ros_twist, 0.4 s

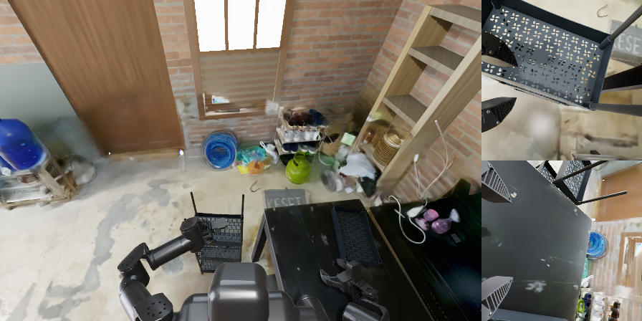R 273 -434 836, 76 33 -56, 40 -92 0, 94. L 478 127 716, 22 -22 -95, -96 -23 -17, 44. Camera -91 13 1943, 69 -4 -73, -3 -100 2

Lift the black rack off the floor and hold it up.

right_twist: {linear: {x: 0.000, y: 0.000, z: 0.000}, angular: {x: 0.00, y: 0.00, z: 0.00}}
right_gripper: {position: 0.094}
left_twist: {linear: {x: 0.005, y: -0.007, z: -0.039}, angular: {x: 0.31, y: 0.25, z: -0.35}}
left_gripper: {position: 0.043}
